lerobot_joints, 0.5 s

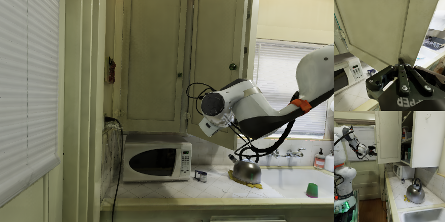R joints 52 -5 11 -119 -65 75 -61, 410 245 457, 60 -76 -25, -78 -62 4, 0. Camera -164 802 540, 92 -39 -5, -39 -92 6
{"j1.pos": 51.8, "j2.pos": -4.9, "j3.pos": 11.1, "j4.pos": -119.2, "j5.pos": -64.8, "j6.pos": 75.2, "j7.pos": -61.4, "grip.pos": 0}

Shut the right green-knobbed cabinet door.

{"j1.pos": 45.6, "j2.pos": -25.0, "j3.pos": -1.4, "j4.pos": -139.3, "j5.pos": -73.7, "j6.pos": 90.3, "j7.pos": -64.5, "grip.pos": 0}
